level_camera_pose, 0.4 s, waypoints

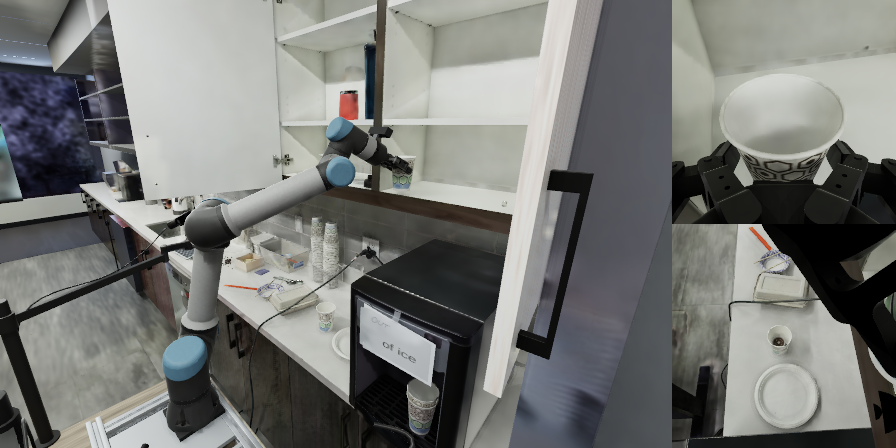R 223 141 1094, 77 47 44, 50 0 -87, 76. Camera 890, 0 29 96, 100 0 0
R556535524577547544550500413076

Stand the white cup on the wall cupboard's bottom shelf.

R561536527575547547553500415076
